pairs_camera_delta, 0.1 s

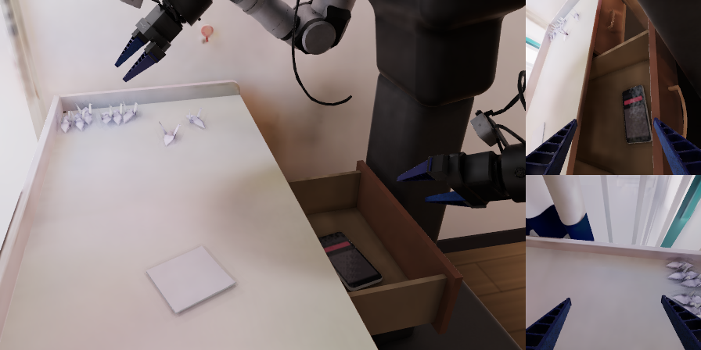R -292 -220 963, -73 69 3, -40 -46 79, 103. L 270 23 814, -66 11 74, 71 40 58, 92. Camera 516, 0 -85 -53

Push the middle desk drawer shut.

L: position x=+18 y=+15 z=-5 rotation rx=-4.7 ry=-1.3 rz=-1.6 grip=+1
